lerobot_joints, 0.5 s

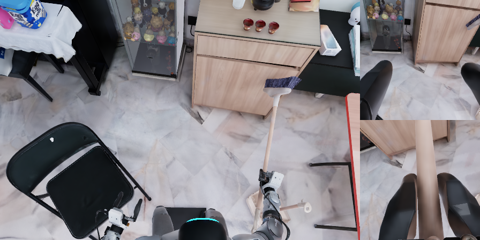R joints -16 -41 34 57 78 -10 17, 288 -340 677, 78 -9 -62, -28 -93 -22, 18. L joints 41 60 -25 4 -61 -55 -21, 165 242 811, 91 -33 -23, -29 -94 18, 69. Camera 75 39 1869, 37 1 -93, 0 -100 -1
{"right_j1.pos": -15.7, "right_j2.pos": -41.2, "right_j3.pos": 33.8, "right_j4.pos": 57.3, "right_j5.pos": 78.5, "right_j6.pos": -10.1, "right_j7.pos": 17.0, "right_grip.pos": 26, "left_j1.pos": 40.7, "left_j2.pos": 60.0, "left_j3.pos": -24.7, "left_j4.pos": 4.0, "left_j5.pos": -60.9, "left_j6.pos": -54.7, "left_j7.pos": -21.2, "left_grip.pos": 99}

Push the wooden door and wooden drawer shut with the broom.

{"right_j1.pos": -18.5, "right_j2.pos": -41.9, "right_j3.pos": 34.7, "right_j4.pos": 55.5, "right_j5.pos": 75.5, "right_j6.pos": -13.8, "right_j7.pos": 12.2, "right_grip.pos": 0, "left_j1.pos": 40.7, "left_j2.pos": 60.0, "left_j3.pos": -24.7, "left_j4.pos": 4.0, "left_j5.pos": -60.9, "left_j6.pos": -54.7, "left_j7.pos": -21.2, "left_grip.pos": 100}
